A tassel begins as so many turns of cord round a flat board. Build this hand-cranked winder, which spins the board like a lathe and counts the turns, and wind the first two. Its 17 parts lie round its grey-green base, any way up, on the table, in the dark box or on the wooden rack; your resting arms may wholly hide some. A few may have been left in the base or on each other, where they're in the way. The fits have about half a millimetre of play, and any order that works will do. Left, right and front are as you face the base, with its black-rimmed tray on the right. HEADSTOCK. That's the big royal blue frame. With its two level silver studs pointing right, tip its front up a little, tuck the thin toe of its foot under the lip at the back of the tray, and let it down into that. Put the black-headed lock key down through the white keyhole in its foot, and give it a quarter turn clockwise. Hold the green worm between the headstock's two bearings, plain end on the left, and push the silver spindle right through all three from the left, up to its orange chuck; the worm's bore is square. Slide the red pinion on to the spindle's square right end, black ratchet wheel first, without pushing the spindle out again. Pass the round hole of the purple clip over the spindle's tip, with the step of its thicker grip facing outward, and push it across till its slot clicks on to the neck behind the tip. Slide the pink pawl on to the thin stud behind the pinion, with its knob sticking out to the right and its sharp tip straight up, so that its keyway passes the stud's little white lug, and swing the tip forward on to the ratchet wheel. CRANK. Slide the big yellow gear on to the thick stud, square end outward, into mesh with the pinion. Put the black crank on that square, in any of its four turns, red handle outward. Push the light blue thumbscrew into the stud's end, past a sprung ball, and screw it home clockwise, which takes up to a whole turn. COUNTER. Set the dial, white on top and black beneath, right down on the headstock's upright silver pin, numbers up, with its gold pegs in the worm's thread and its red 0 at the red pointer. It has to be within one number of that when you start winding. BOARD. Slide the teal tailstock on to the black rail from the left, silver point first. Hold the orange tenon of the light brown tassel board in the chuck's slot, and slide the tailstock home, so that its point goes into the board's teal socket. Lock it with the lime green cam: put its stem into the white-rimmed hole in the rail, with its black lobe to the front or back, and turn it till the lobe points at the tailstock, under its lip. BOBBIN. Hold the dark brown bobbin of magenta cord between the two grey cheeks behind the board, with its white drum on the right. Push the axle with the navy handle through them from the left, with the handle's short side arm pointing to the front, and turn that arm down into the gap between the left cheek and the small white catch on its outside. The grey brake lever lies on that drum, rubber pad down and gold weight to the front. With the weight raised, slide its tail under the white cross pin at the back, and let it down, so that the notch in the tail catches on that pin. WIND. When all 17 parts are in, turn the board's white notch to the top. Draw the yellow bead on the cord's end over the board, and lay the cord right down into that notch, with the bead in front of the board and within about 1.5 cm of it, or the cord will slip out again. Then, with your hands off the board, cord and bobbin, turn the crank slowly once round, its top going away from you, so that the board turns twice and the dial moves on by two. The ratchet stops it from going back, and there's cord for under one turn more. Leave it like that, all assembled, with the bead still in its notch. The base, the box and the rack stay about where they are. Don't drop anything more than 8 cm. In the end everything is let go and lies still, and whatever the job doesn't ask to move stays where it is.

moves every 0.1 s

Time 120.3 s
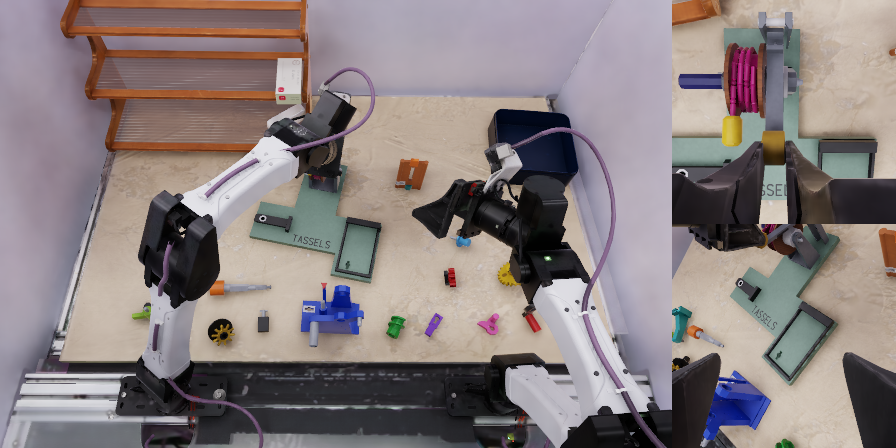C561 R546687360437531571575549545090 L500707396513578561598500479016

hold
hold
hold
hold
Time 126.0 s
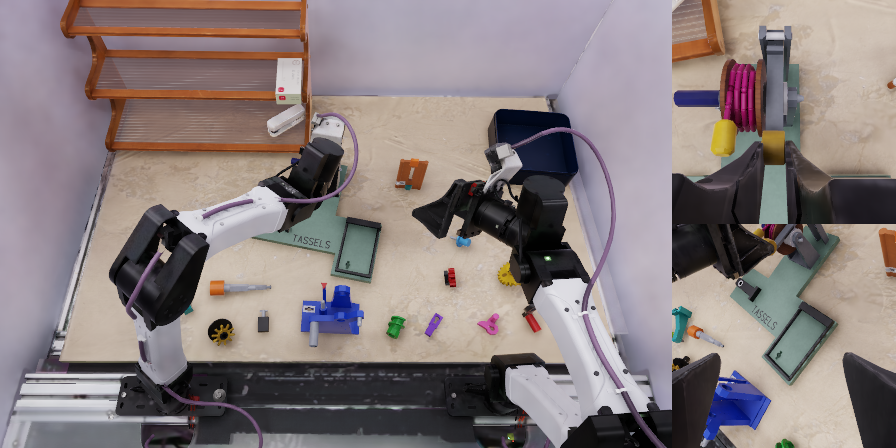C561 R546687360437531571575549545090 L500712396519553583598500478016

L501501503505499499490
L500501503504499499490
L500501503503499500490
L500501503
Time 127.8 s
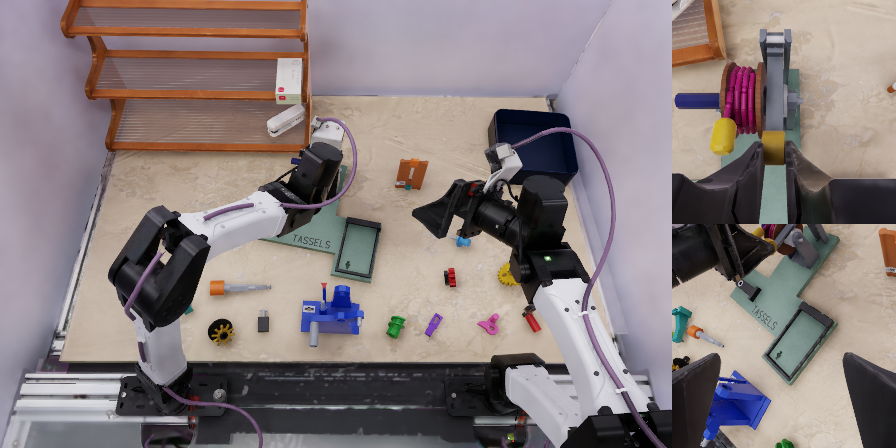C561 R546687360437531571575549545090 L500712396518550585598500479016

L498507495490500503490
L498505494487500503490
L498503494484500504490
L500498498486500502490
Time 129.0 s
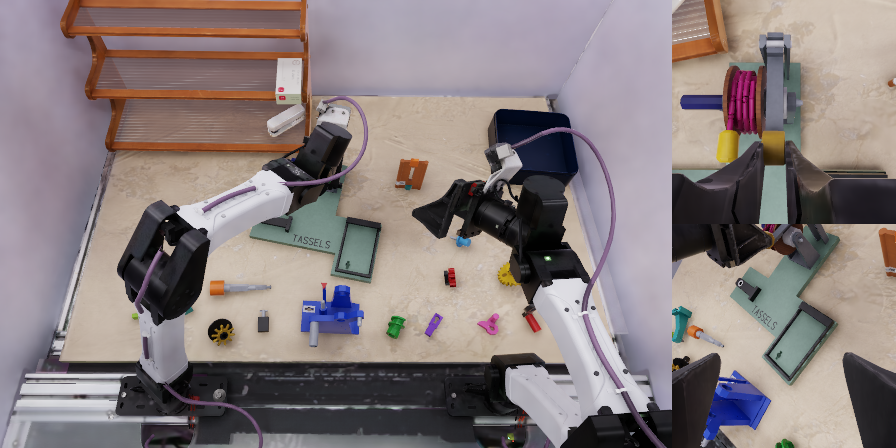C561 R546687360437531571575549545090 L500709397516560578598502479016

L501503498496501498490
L501503498
L501503498
L501503498
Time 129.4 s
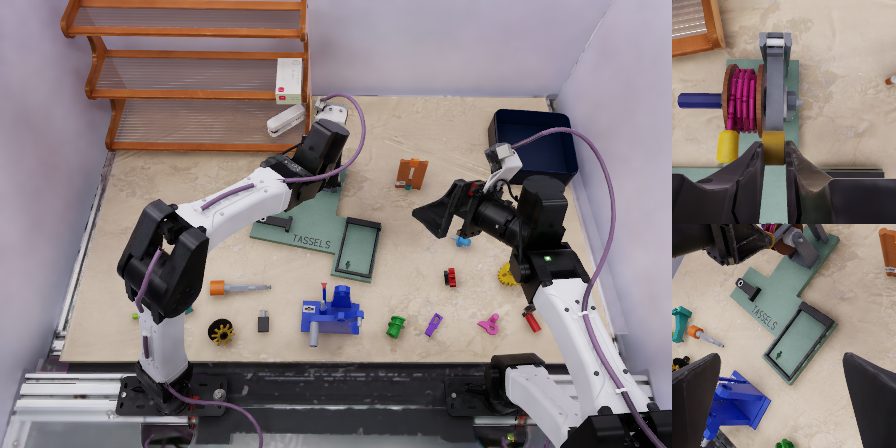C561 R546687360437531571575549545090 L500710397517562577598500479016

L501502498
hold
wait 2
L502496502505500499490
L503494505509500497490
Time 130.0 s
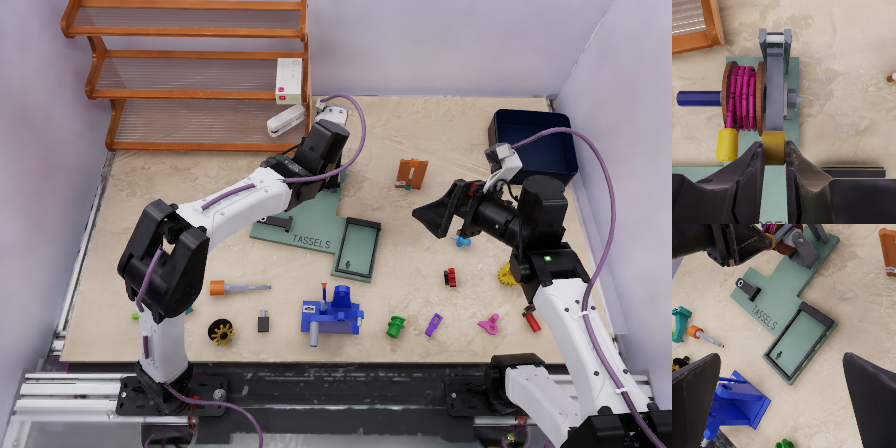C561 R546687360437531571575549545090 L500710397517562576598500479016

L503494505511500497490
L502494504513500497490
L502490503514500497490
L501490501514500497490
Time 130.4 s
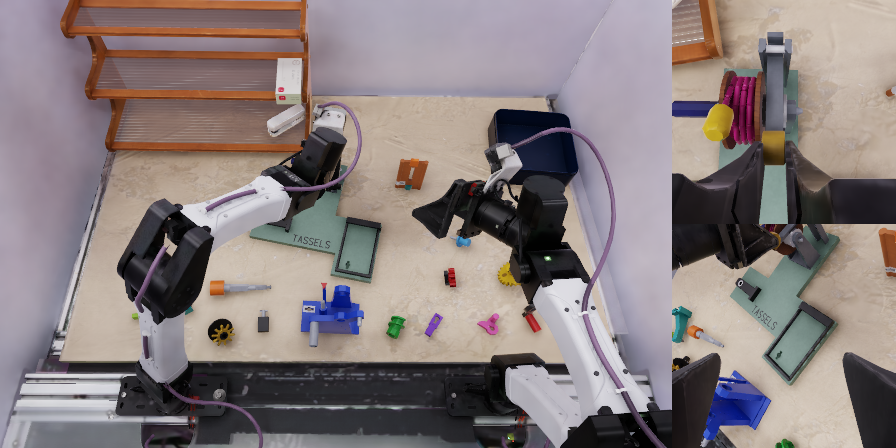C561 R546687360437531571575549545090 L501712399518555581598498480016

L499489499514500498490
L498490498514499498490
L497492496512499499490
L497495495509499500490
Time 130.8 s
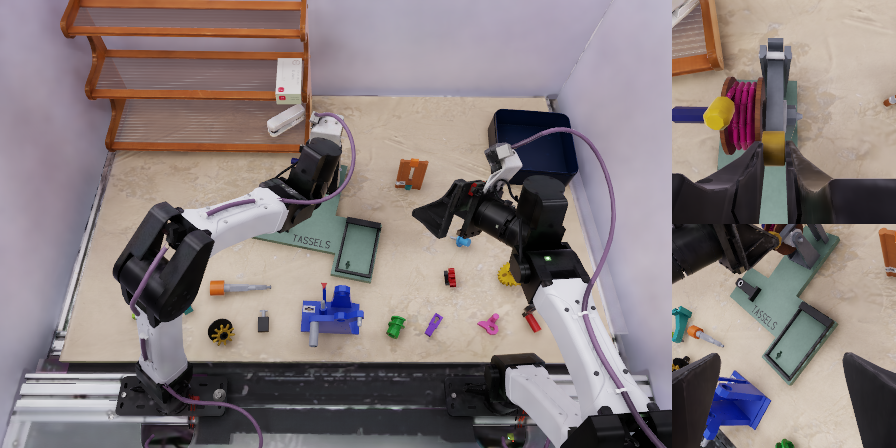C561 R546687360437531571575549545090 L501712399520547586598497479016

L496498494506499501490
L495501492505499502490
L495502491504500502490
L495502491503500503490
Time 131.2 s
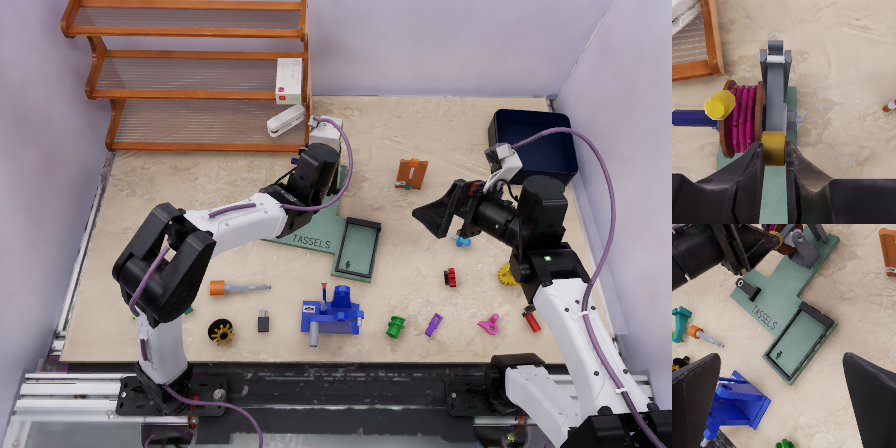C561 R546687360437531571575549545090 L501712399520543588598496479016

L495502490501500503490
L495502490500500504490
L495502490500500504490
L495502490500500504490
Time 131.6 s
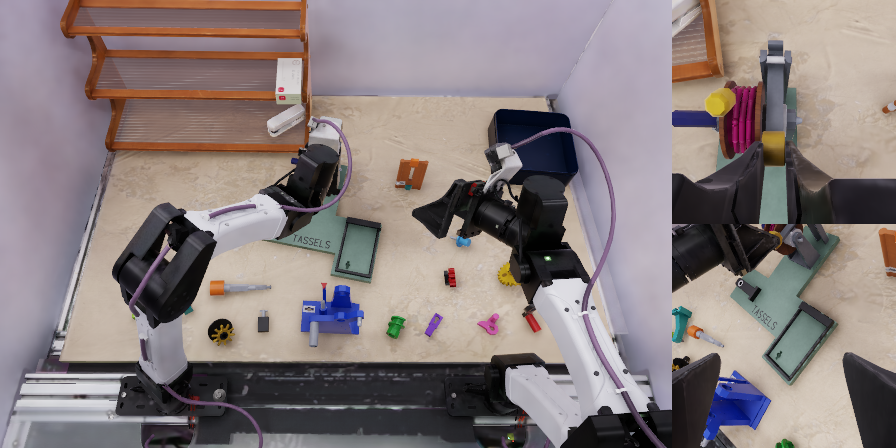C561 R546687360437531571575549545090 L501712399520543588598496479016

L495502490500500504490
L495502490500500504490
L495501490499500504490
L495502490498499504490
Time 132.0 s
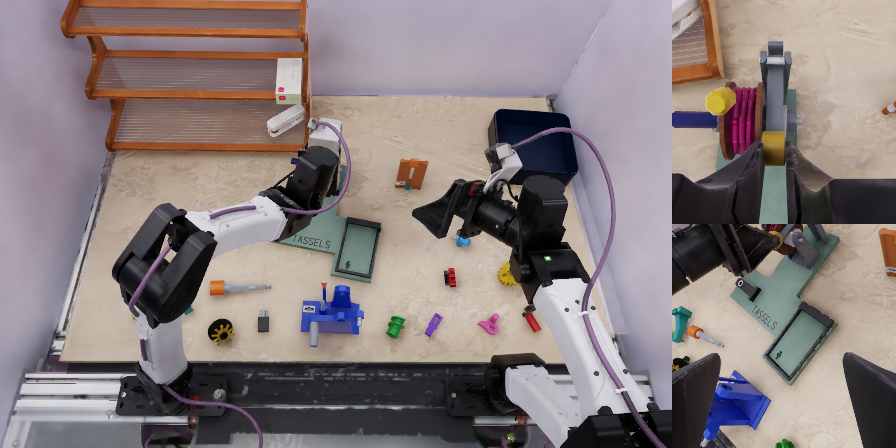C561 R546687360437531571575549545090 L501712399521541589598496479016

L495502490498499504490
L495502490498499504490
L495502490498499504490
L495502490498499504490
L495502490498499504490
L495502490498499504490
L493505487492500506490
L491509483487500508490
L491506484484500509490
L492503484482500509490
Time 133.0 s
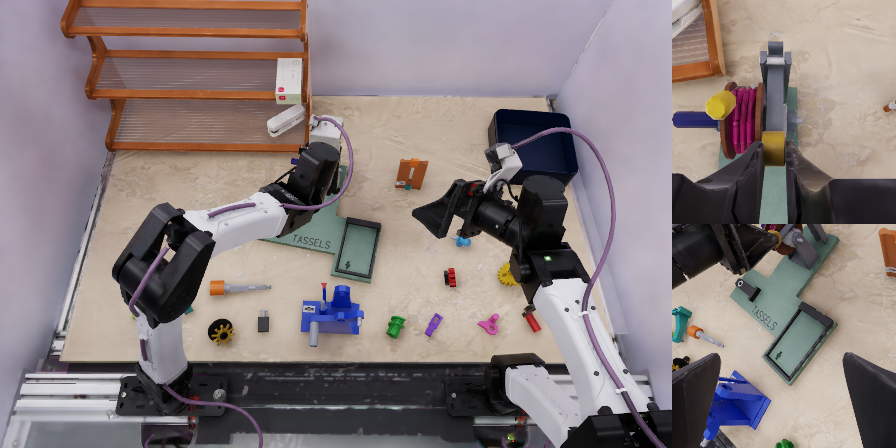C561 R546687360437531571575549545090 L500711399519545587598498479016

L494498489484500507490
L497494493486500505490
L498497493489500503490
L498499493492500502490
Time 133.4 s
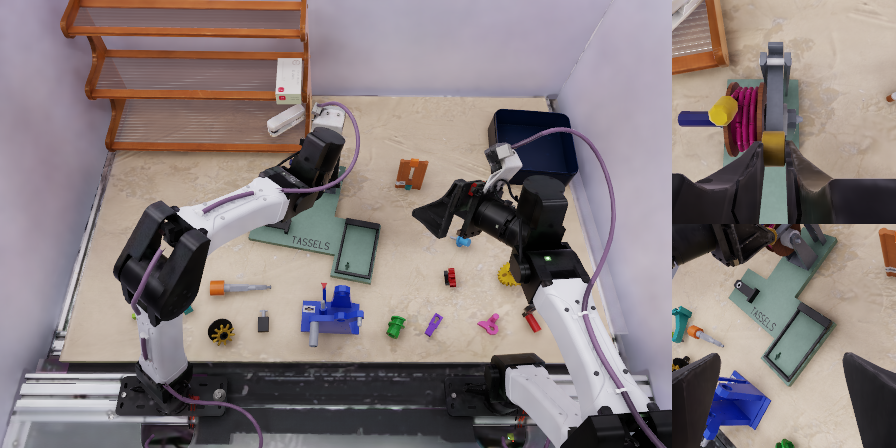C561 R546687360437531571575549545090 L500709399517554583598499480016

L498500493495500502490
L498500493495500502490
L498500493495500502490
L498500493495500502490
L498500493496500502490
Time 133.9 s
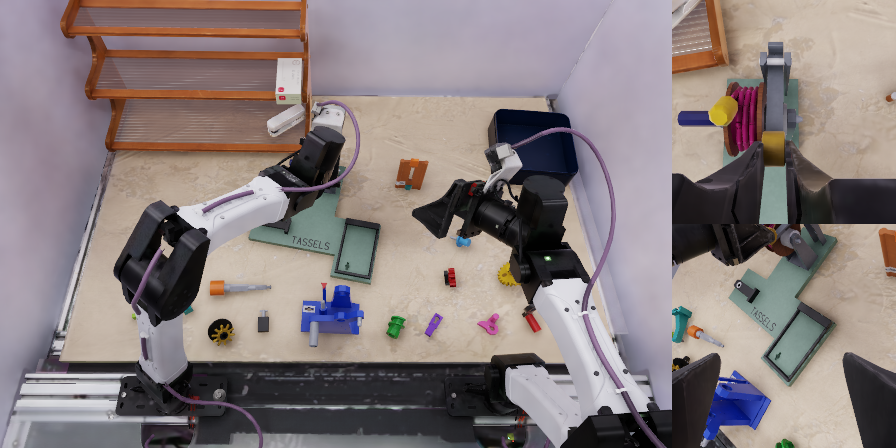C561 R546687360437531571575549545090 L500709399517554582598499480016

L498500493496500502490
L498500493496500502490
L498500493496500502490
L498501493495500502490
L498500493496500502490
L498500493496500502490
L498500493496500502490
L498500493496500502490
L497500491498500501490
L495499489501499501490
L495499489
L495498490
L497494497
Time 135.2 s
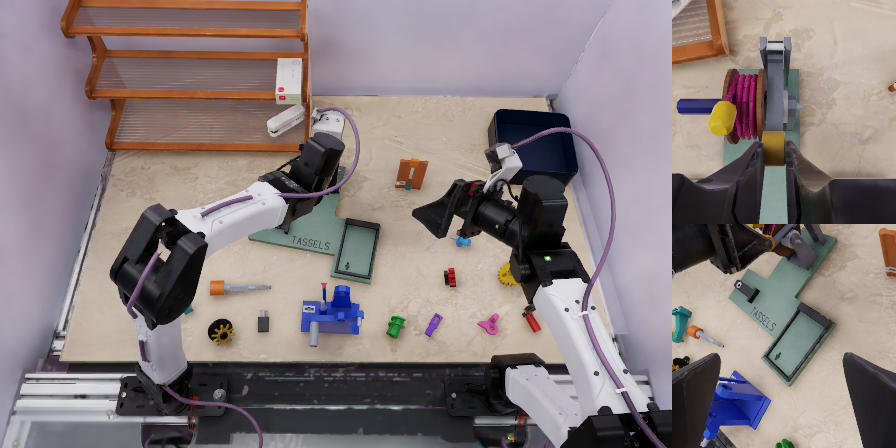C561 R546687360437531571575549545090 L499711396517555582598500480016

L497495499
L497495500
L497495500
L498495500
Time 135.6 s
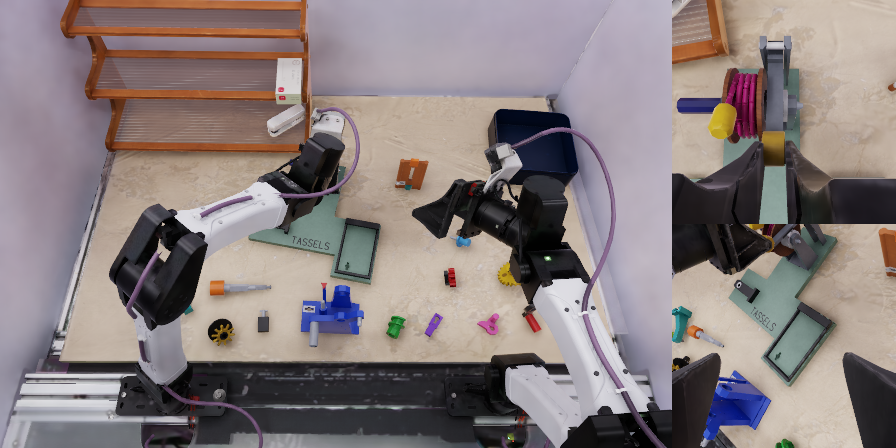C561 R546687360437531571575549545090 L499711396517555582598500480016

L497495500
L498495501
L498495501
L498496502
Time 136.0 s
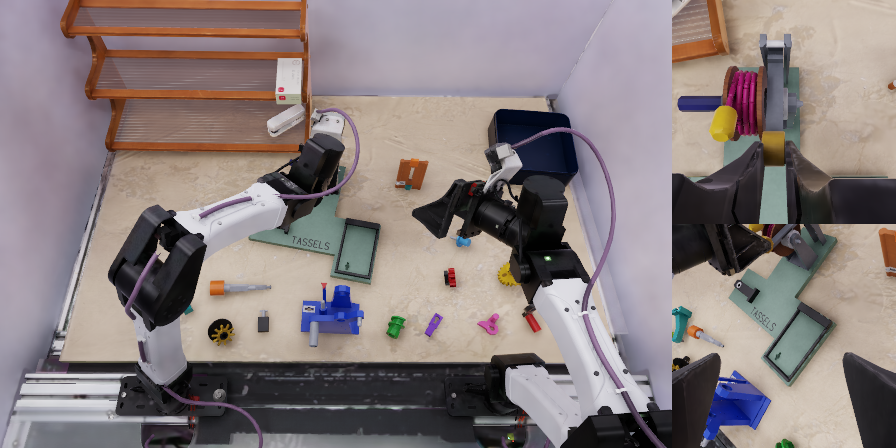C561 R546687360437531571575549545090 L499710396517555582598500479016

L498496502
L498496502
L500496501
L500496501
L501497501
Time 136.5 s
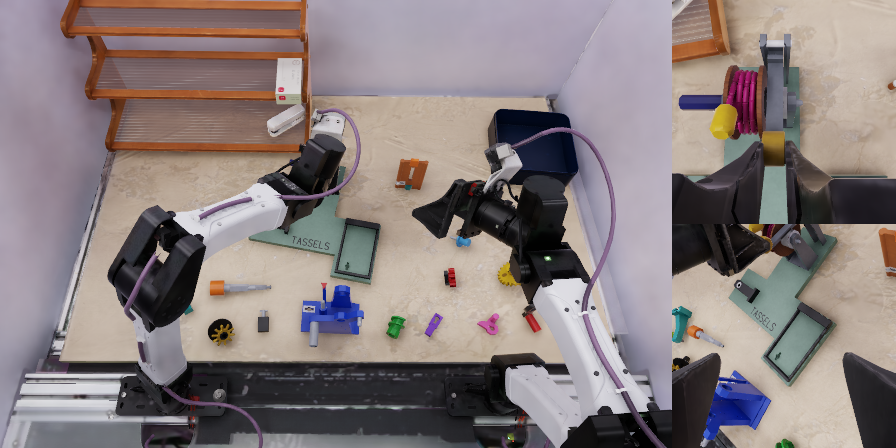C561 R546687360437531571575549545090 L499710395517554582598501480016

L501498502
L501498502
L501498502
L501498502
L501498502
L501498502
L501498502
L501498502
L501498502
L500498502
L500498502499500499490
L500498502
L500499502
L500499502
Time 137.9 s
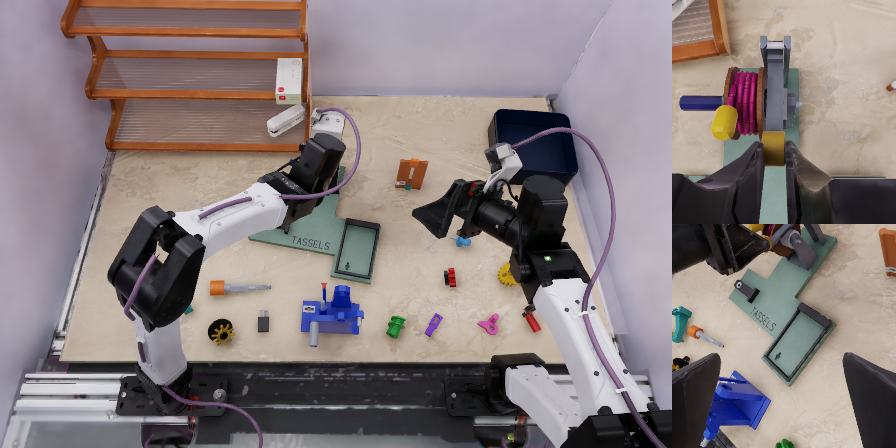C561 R546687360437531571575549545090 L499709395516554582598500480016

hold
hold
hold
L500502501
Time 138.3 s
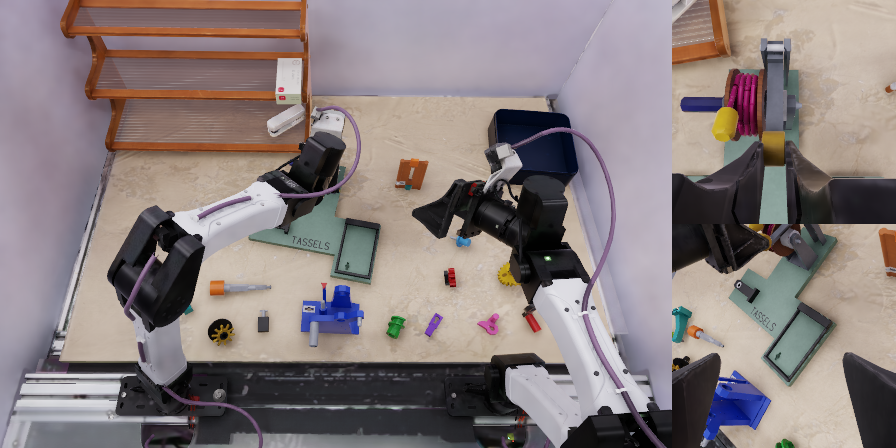C561 R546687360437531571575549545090 L499709396517554582598500480016

L500502501
L500502500
L500503500
L500503500
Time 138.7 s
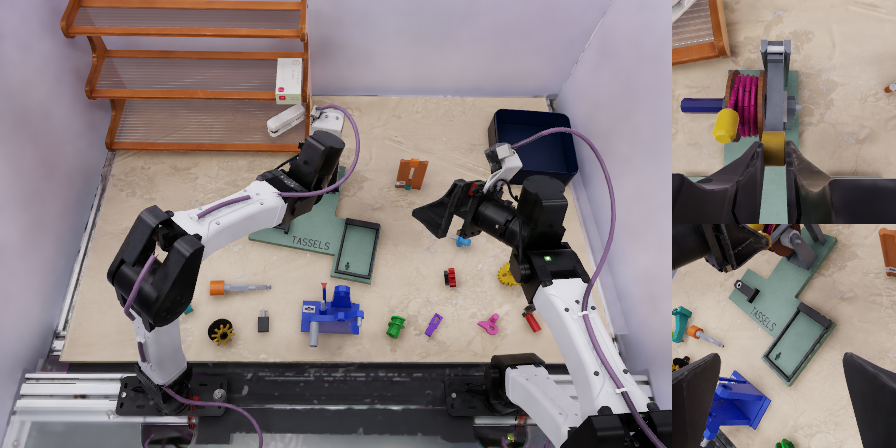C561 R546687360437531571575549545090 L499709396517554582598499480016

L500503500
L500503500
L500503500
L500503499
L502499502504500499490
L503496504509500498490
L502496504511500497490
L502497503513500497490
L502494502514500497490
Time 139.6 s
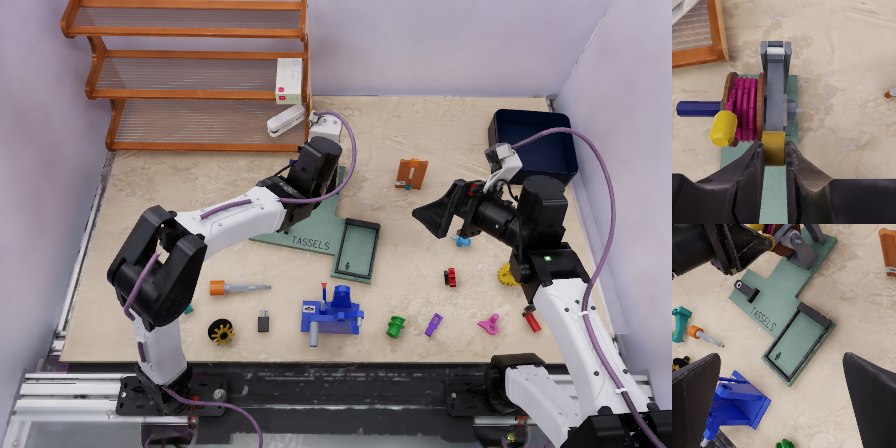C561 R546687360437531571575549545090 L499711397518550585598498480016

L502491501515499497490
L502490500515499498490
L502489498516499498490
L501491497513499499490
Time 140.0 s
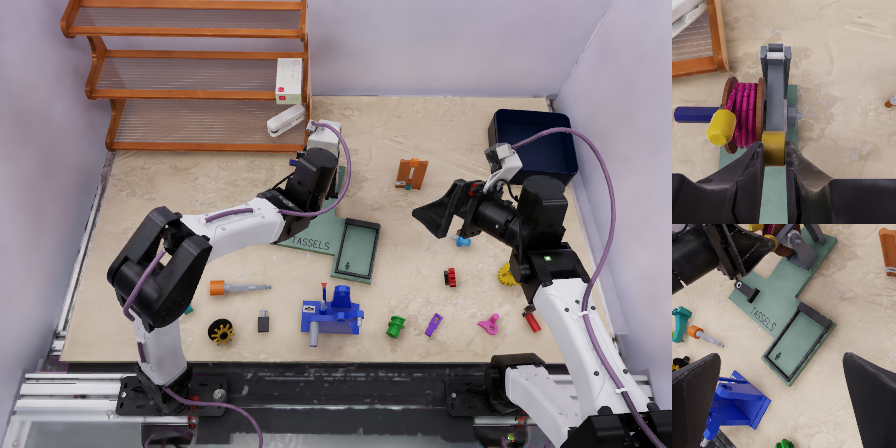C561 R546687360437531571575549545090 L500712397519541589598498480016

L500494496510499499490
L500497495507499500490
L499500493506499500490
L499502492505500501490
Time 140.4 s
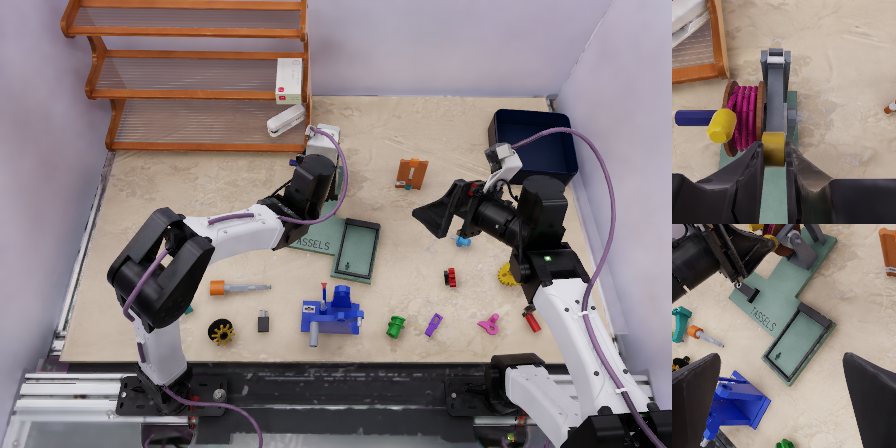C561 R546687360437531571575549545090 L500711397520537591598498480016

L499502492504500501490
L499502492503500502490
L499502492
L499502492
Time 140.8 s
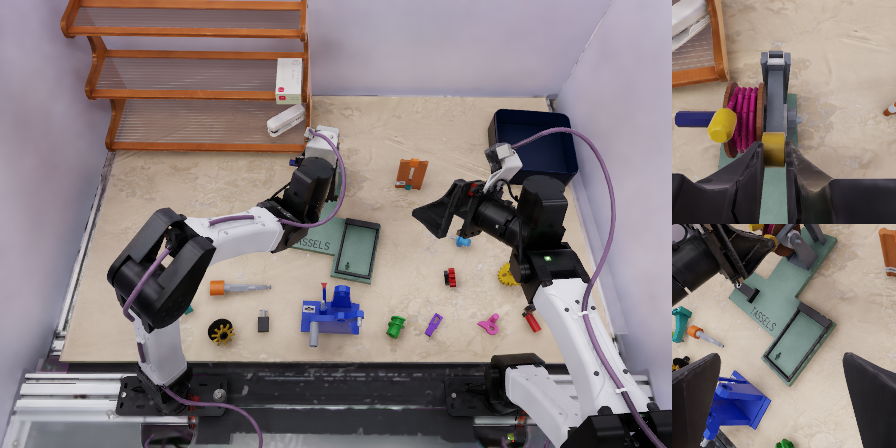C561 R546687360437531571575549545090 L499711397520535592598497480016

L499502492
L499502492
L498502493
L496503494500499503490
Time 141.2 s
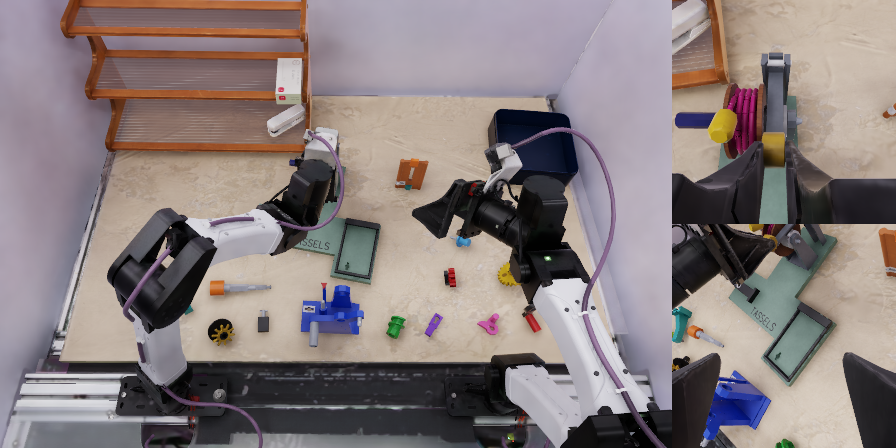C561 R546687360437531571575549545090 L499711397520533592598497479016

L496503495499499503490
L496503495498499503490
L497503496498499502490
L497504499
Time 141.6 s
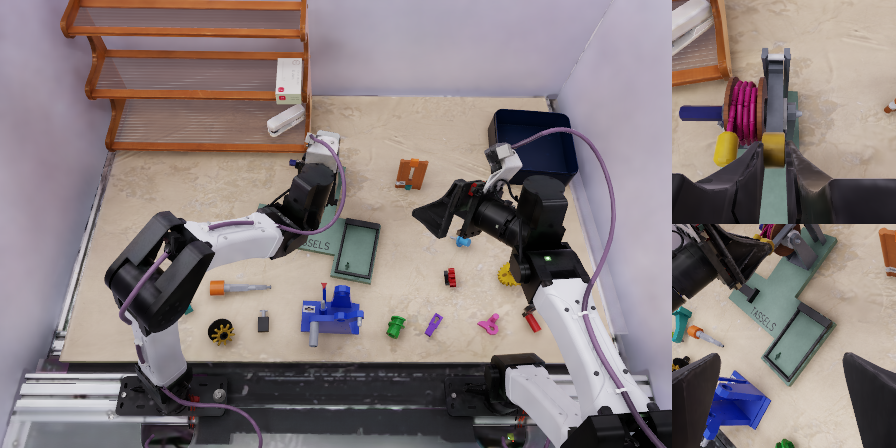C561 R546687360437531571575549545090 L499711395519533593598500480016

L500504501
L500504502
L500504501
L500504502
L500504501
L500504501
L500503501
L500503501
L501503501
L501503501
L501503501
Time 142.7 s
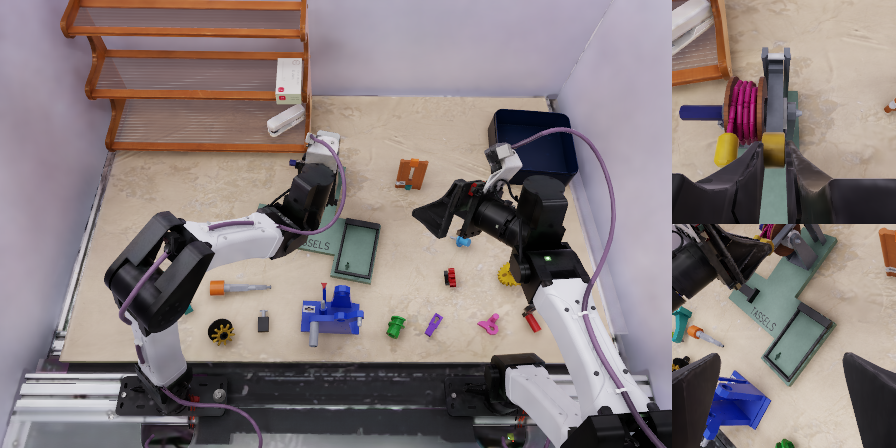C561 R546687360437531571575549545090 L499711395519533592598500480016

L501503501
L501503501
L501503500
L500503500
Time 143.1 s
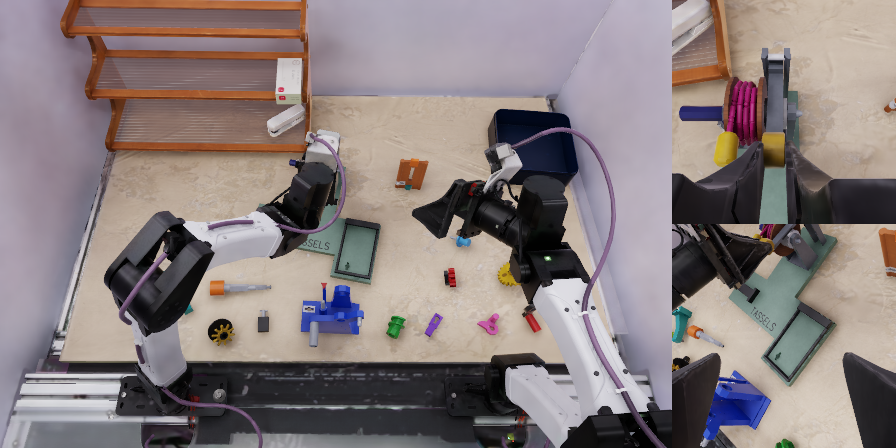C561 R546687360437531571575549545090 L499711395519533592598499480016

L501503500
L501503500
L501503501
L501503503
L501503502
L501503502
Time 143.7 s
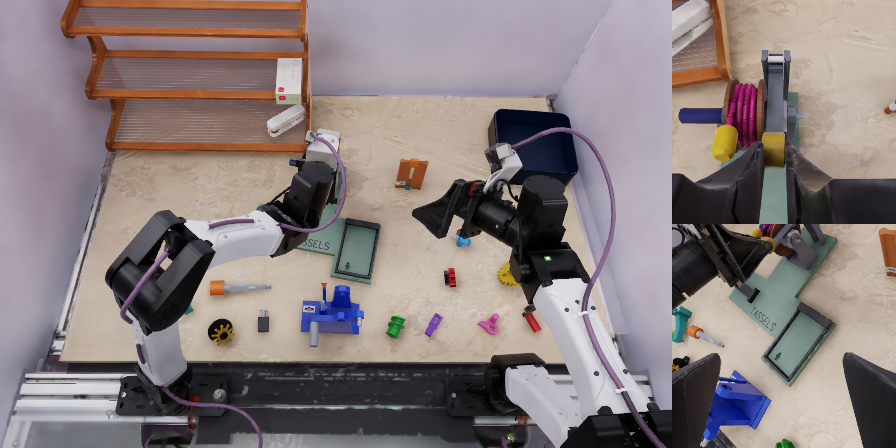C561 R546687360437531571575549545090 L499711396519533592598499480016

L501503500
L500503500
L500503500
L500503500
L500503500
L501503500
L501503500
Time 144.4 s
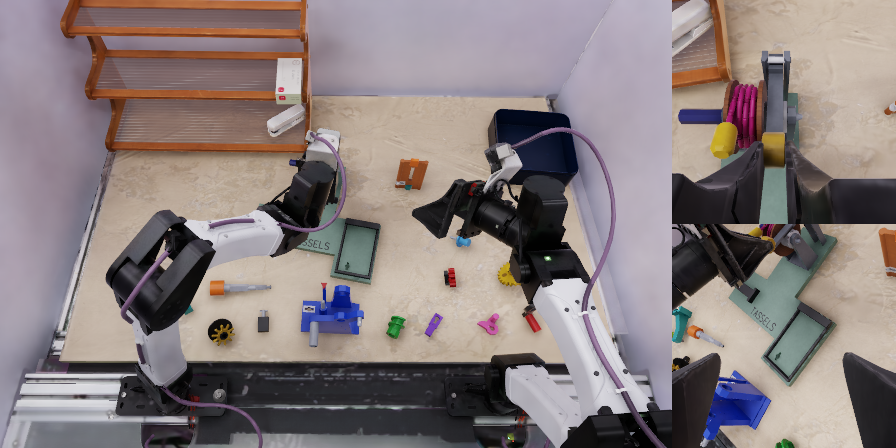C561 R546687360437531571575549545090 L499711396519533592598499480016

L500502499
L500502499
L500502498
L500502498
L500500500501500500490
L501497501
L501497501502499500516
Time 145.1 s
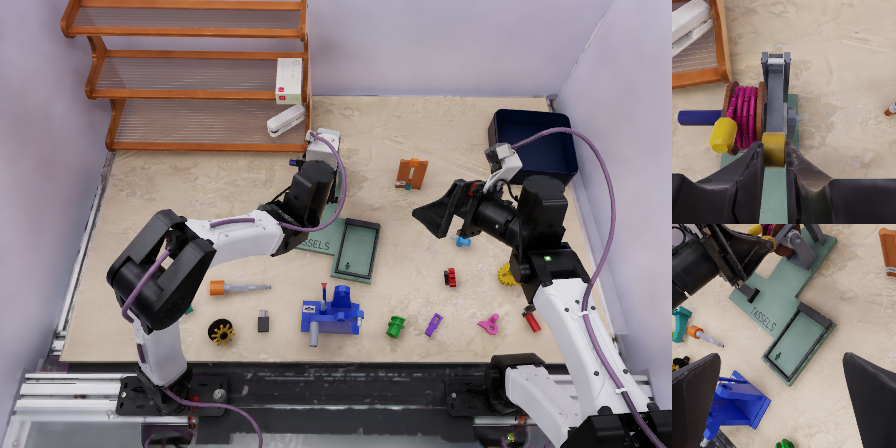C561 R546687360437531571575549545090 L499711396519533592598499480016

L501497501502499500516
L501497501502499500515
L503490501503500498500
L505482502505501496500
